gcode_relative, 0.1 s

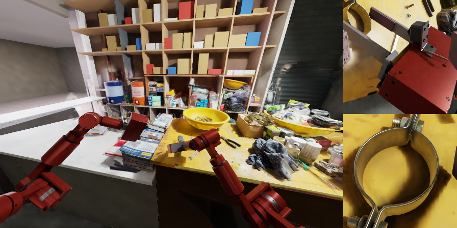R 669 -41 20, 76 19 -62, 26 -97 2, 70. L 609 69 148, 32 -84 -43, -30 -52 80, 66. Base. Camera 97 -1 458, 94 0 -35, 0 -100 0

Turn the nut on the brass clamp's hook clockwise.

T1 G91 G1 X-4.0 Y-0.2 Z10.2 A0.1 B-0.6 C0.1 S70.9
T2 G91 G1 X0.0 Y0.0 Z0.0 A0.0 B0.0 C0.0 S66.2
